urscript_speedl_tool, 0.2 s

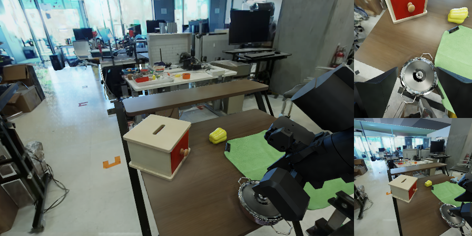R 170 273 250, -41 80 44, 72 -1 69, 67. Camera 372, -2 46 89, 100 3 0

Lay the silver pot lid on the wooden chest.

speedl(in_tool([-0.004, 0.000, -0.008, -0.01, -0.01, 0.01]), a=5)
rq_move(46)
